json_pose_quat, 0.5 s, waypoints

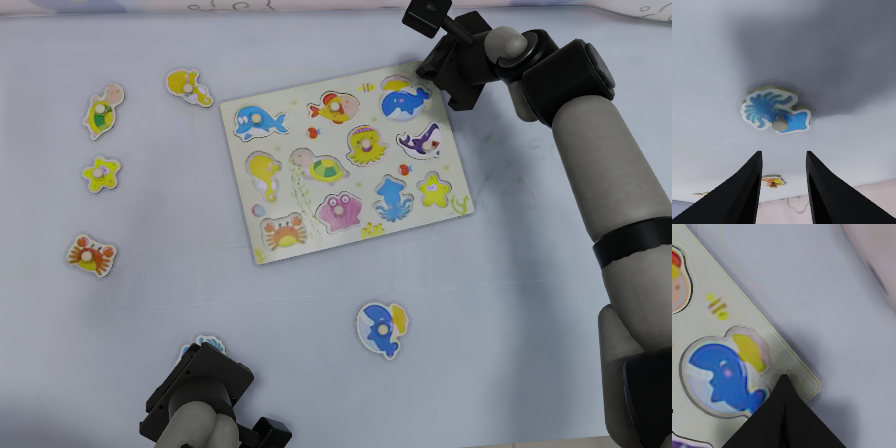R 580 -227 19, 26 44 -86, 87 -50 1, 0. L 210 86 48, 26 31 -91, -77 64 0, 32. Camera 292 -55 620, 14 -6 -99, -5 -100 6
{"right": {"position": [0.580, -0.227, 0.019], "rotation": [0.127, -0.835, -0.484, -0.230], "gripper": 0.000}, "left": {"position": [0.210, 0.086, 0.048], "rotation": [0.189, -0.414, 0.886, 0.088], "gripper": 0.032}}

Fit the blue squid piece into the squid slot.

{"left": {"position": [0.213, 0.085, 0.018], "rotation": [0.190, -0.423, 0.882, 0.085]}}
